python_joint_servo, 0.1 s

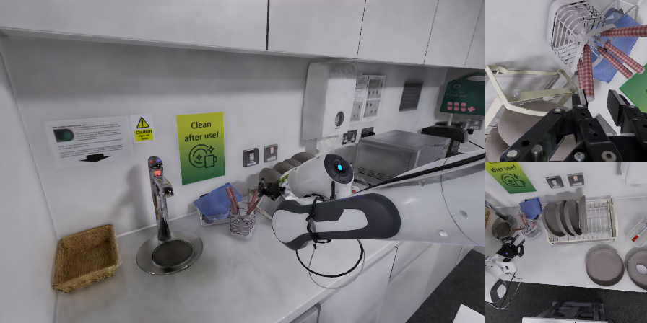R joints -75 -38 94 -132 52 178 43, 643 147 186, 79 -16 -59, 56 59 58, 29. Camera 142 627 555, 75 -58 -33, -61 -79 0
arm.servo_j([-1.311, -0.657, 1.642, -2.301, 0.900, 3.109, 0.750])
arm.gripper.move(0.029)

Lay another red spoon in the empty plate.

arm.servo_j([-1.337, -0.645, 1.676, -2.308, 0.913, 3.155, 0.753])
